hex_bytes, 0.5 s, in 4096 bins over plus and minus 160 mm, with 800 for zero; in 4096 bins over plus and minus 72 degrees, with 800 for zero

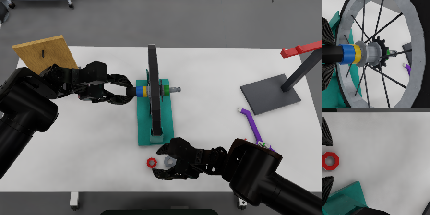R 4 816 186, -68 71 18, 25 0 97, 50. L -82 698 382, 71 67 23, 6 27 -96, 28. Camera 861, 2 90 42, 100 -3 0

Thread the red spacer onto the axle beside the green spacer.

7667F699E803801800790800800800800800800FFF
